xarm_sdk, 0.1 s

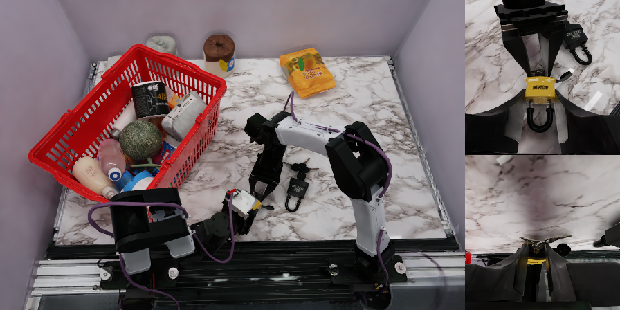R 218 -28 20, -28 16 -95, -37 -93 -5, 28. L 178 2 32, 72 -65 -25, -67 -75 0, 44. Camera -162 56 938, 49 -1 -87, -2 -100 0
right.set_servo_cartesian([217.6, -27.7, 19.9, -177.1, 18.8, -21.0])
right.set_gripper_position(227)
left.set_servo_cartesian([177.6, 2.1, 32.1, 179.8, -75.8, -41.6])
left.set_gripper_position(358)

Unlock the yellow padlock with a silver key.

right.set_servo_cartesian([215.9, -27.8, 20.8, -177.2, 19.5, -21.1])
right.set_gripper_position(248)
left.set_servo_cartesian([179.7, 1.7, 33.8, 179.4, -76.1, -40.6])
left.set_gripper_position(32)
